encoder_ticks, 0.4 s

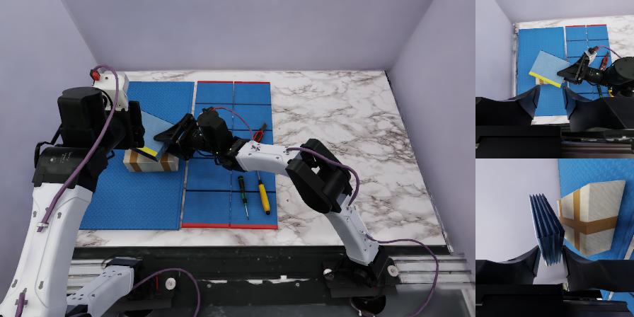R joints 49 132 94 23 -12 86, 377 230 139, 45 85 -28, -14 -24 -96, 45. L joints -7 63 73 -42 -1 -1, 316 275 296, 84 -7 -54, -10 -100 -1, 48. Camera -94 40 851, 49 -3 -87, -6 -100 0
2606,3555,3116,2309,1906,3027,45,1969,2768,2880,1573,2040,2041,48

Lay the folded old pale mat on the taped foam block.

2611,3575,3139,2254,1928,3018,5,1969,2768,2880,1573,2040,2041,48
